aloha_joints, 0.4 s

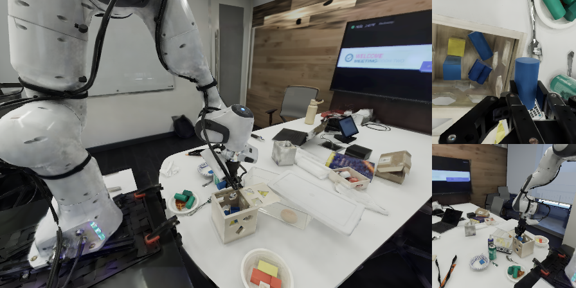R joints -8 20 1 -141 36 156 -42, 462 -35 179, 2 25 -97, -2 97 25, 28. Camera 126 -511 649, 46 77 -44, 86 -52 0
[-0.143, 0.344, 0.018, -2.458, 0.624, 2.718, -0.741, 0.31]

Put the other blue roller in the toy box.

[-0.189, 0.330, 0.003, -2.475, 0.694, 2.716, -0.720, 0.00]
